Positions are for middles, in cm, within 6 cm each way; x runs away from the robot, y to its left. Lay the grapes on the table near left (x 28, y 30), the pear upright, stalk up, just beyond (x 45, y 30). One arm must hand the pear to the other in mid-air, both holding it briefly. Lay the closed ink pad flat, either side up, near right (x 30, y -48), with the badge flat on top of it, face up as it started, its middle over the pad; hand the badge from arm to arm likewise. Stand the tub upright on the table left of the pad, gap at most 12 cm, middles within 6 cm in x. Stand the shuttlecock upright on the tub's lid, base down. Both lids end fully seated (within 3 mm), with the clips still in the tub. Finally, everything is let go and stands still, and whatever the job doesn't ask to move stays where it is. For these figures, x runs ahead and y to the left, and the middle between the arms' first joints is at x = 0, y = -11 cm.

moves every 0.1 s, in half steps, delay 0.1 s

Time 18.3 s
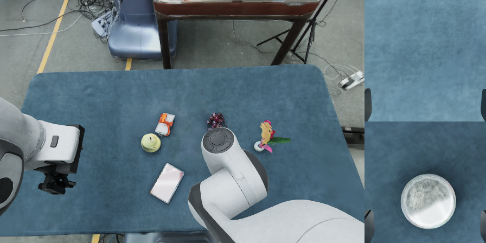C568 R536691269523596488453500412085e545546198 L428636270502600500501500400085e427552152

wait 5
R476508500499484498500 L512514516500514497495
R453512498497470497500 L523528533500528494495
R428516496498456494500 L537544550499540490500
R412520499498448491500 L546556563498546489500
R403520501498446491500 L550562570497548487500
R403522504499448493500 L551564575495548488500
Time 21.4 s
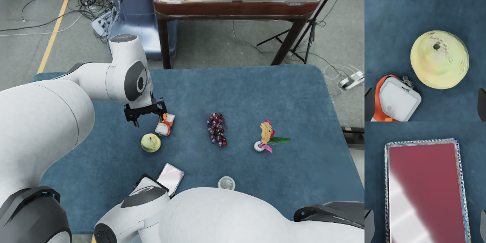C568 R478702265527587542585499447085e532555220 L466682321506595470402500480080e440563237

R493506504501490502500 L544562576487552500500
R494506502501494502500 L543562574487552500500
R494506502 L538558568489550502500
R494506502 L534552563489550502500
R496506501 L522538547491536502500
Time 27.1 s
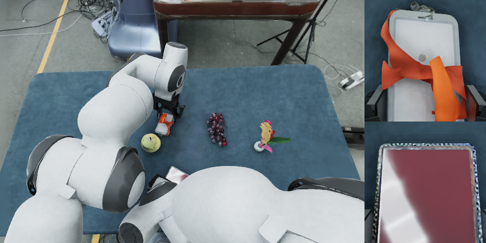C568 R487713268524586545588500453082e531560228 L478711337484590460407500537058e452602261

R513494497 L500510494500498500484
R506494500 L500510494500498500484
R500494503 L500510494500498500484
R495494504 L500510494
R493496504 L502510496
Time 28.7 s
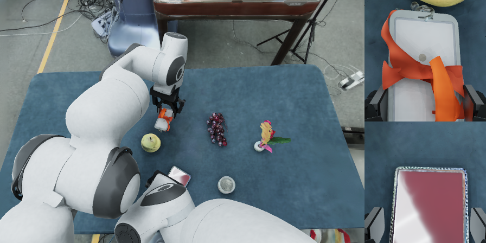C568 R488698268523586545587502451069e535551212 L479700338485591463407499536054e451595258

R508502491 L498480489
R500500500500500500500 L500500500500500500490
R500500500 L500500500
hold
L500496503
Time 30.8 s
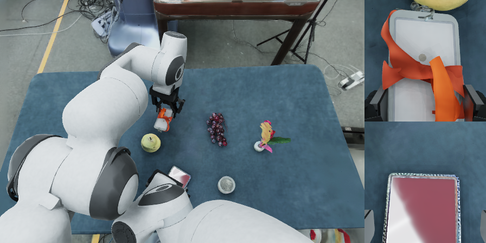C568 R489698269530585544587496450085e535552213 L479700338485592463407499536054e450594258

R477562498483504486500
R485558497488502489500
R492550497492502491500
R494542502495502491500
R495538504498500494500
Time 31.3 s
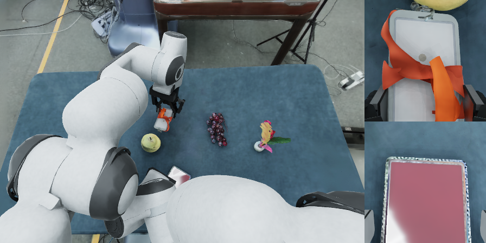C568 R487705269535586537585487449085e532557223 L479700338485592463407499536054e450594258

R495534504
R495532504
R503526500
R510522496
R516518491
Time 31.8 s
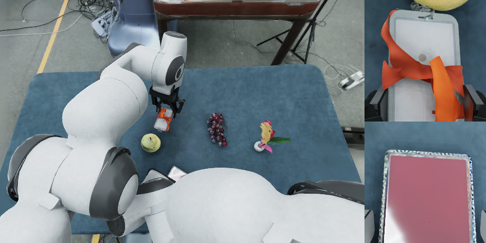C568 R487709268536586536585486450085e531559226 L479700338485592463407499536054e450594258

R521516487
R524516485503502500500
R528516484505502506500
R522514486505502506500
R524510488505502509500
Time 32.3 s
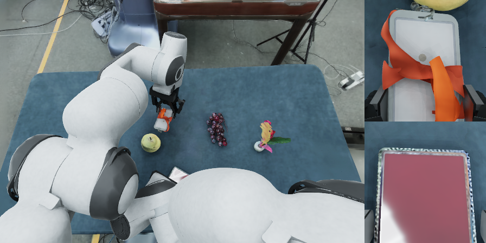C568 R490711267535586537585488449085e531559227 L478700338485591463407499536054e450594258

R522506489506500510500
R522504492508500509500
R525504489508502509500
R525504489506502510500
R525504489506502510500
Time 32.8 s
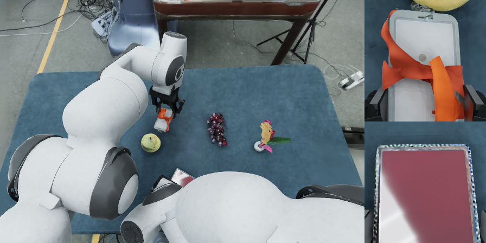C568 R492712265530586541586495449085e532558225 L478700338485591463407499536054e450594258

R520502493504502507500
R517502496
R513500500
R510500502
R508500503
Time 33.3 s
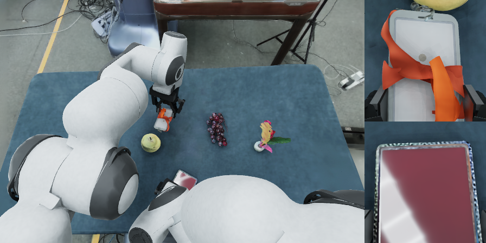C568 R494712264526587543586500449085e533557224 L479700338485591463407499536054e451594258

R508500503
R507500502
R503500500
R502500499
hold
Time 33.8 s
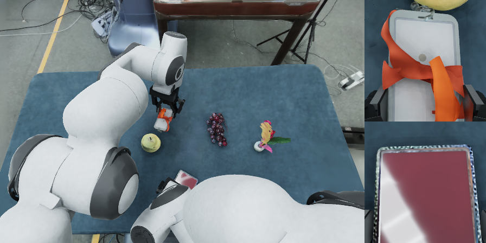C568 R495712264526587542585500448085e533557224 L479700338485591463407499536054e451594258

hold
hold
hold
hold
hold
hold
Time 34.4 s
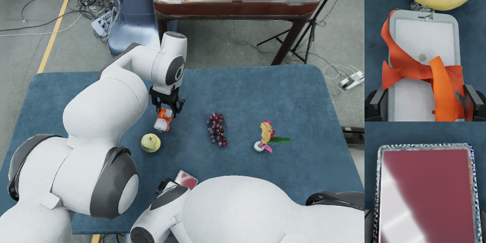C568 R495713264526587542585500448085e533557224 L479700338485591463407499536054e451594258

hold
R498500501502500499483
R500500500502500499483
R500502500502500499485
R503504500499500498486
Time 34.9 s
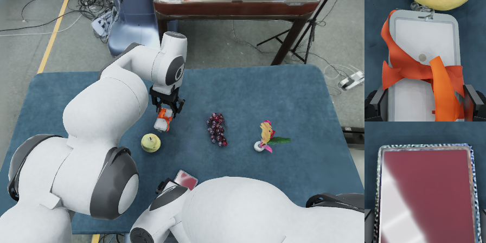C568 R495712264526587543586500448082e533557223 L479700338485591463407499536054e451594258

R501504502499500498486
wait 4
R500484500
R500466500
R500440500
R498416501
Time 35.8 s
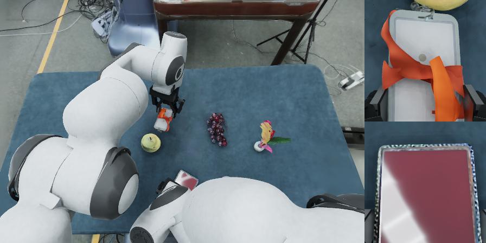C568 R495711264527587542585499448082e533556222 L479700338485591463407499536054e451594258

R499410498
R503412497
R509436495
R512458492
R512478492
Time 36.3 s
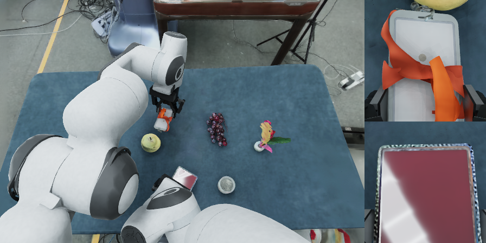C568 R494700265527586543585499448082e536550210 L479700338485591463407499536054e451594258

R508488491
R505492493
R502492493
R502492496
R503492497
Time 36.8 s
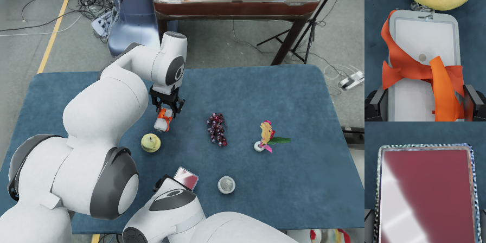C568 R495698264527587542585499448082e536549207 L479700338485591463407499536054e451594258

R502496499
hold
hold
hold
hold
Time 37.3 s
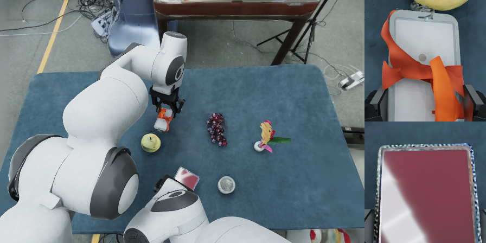C568 R495697264526587543586500448082e537549205 L479700338485591463407499536054e451594258

hold
R524498500500516500490 L508478503500484500490
R549496502500534500490 L518454508498468501490
R576492506502546499490 L536442493500454500490
R594486508503552497490 L551440477499446498490
R603484509506556498490 L559450455500444497490
R606482506506556498490 L564458437499442498490
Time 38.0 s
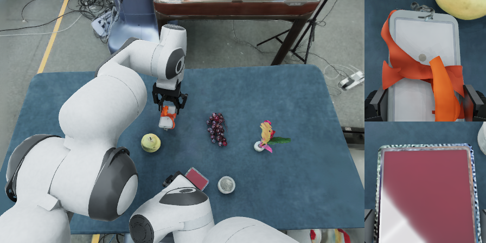C568 R504697264534588534573499431082e538548203 L483693338491591460402498517054e450592257

R606482506506558498490 L567466421499442498490
R605482505506558498490 L566474414499442498490
R605482505505558496490 L563478411502442499490
R603482503505558496490 L558480408502440499490
R602484502505558496490 L556482406502440499490
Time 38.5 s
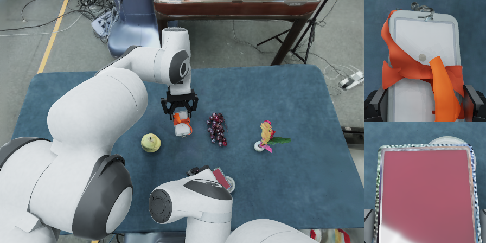C568 R522695265544588521545499411082e542547199 L496689327505591458401498485054e451583252

R602484502503558497490 L554482406502440499490
R602486502503558497490 L551484409502440499490
R602488502503558497490 L548484411502438499490
R601490500502558496490 L541486419503438500490
R599490499502558496490 L534486426503438500490
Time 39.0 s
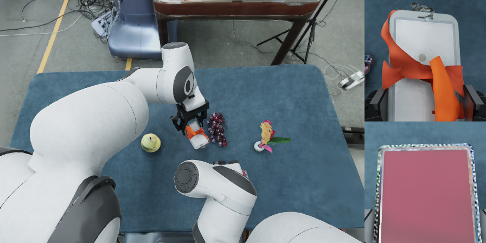C568 R541693266548588505511499401082e545546198 L507688314519590462412498452054e451572243

R599492502502556496490 L527486437503438500490
R597494506502554496490 L523486444503438500490
R597498509500538494490 L519486452503440500490
R597502509500524494490 L516488457503440500490
R594514508500512494490 L513488463503438497490
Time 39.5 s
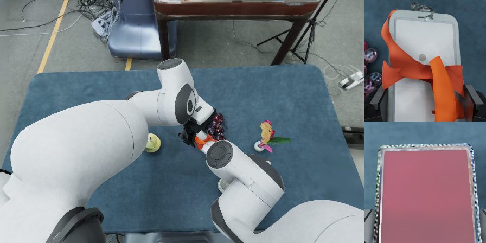C568 R559691266547588491481500402082e548546199 L513687305530591470433498426054e450564235

R596524510499504496490 L509488468503438497490
R586544511 L505490472503448500490
R577560507 L503488473503456500490
R559570507 L500488479503470500490
R545574509 L498488486503480500490
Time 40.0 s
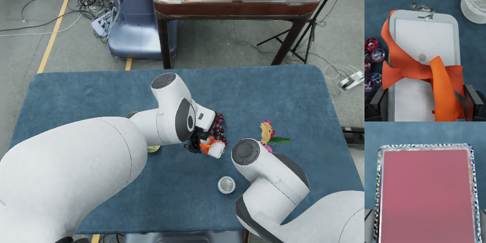C568 R575695266548587489478500402082e553547203 L516687301537591480457498410054e449560229

R529572512 L495490491503486500490
R522568516 L496492495503488500490
R516562515 L496492495503490497490
R513556515 L496494495503490497490
R512550514 L498494494502494499490
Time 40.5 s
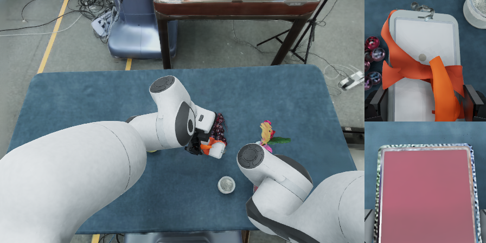C568 R579704266548587489478499402082e557550213 L516686300538591482462498408054e449559227

R510546512 L498494494
R510540512 L500496497
R510536512
R510528512
R510522512
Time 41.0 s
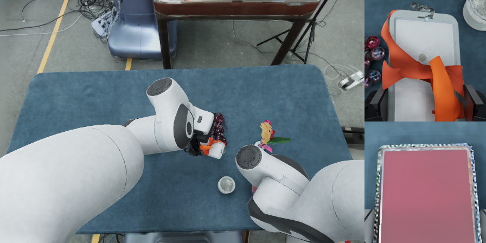C568 R579709266547587488478499402082e559553220 L516685300539591484464499407054e448558226

R509518511502502496514
R509516511
R507514508
R504510505
R500506503
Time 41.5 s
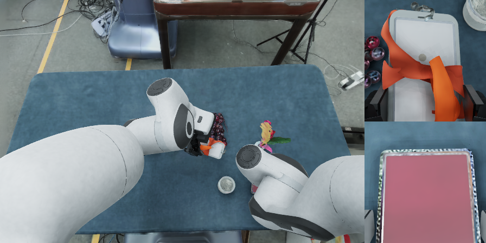C568 R581711267548587488477500403085e560554222 L516685299539591484464499407054e448558226

R498504504
R497502503
R497502503
hold
hold
